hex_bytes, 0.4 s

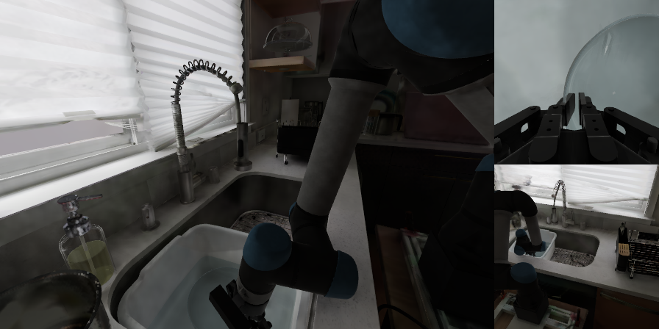R -19 521 316, -18 97 18, -69 -25 68, 8. Camera 368, -1 35 94, 100 2 0

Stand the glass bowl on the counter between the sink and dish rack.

83D83455B7D87F682EFEF
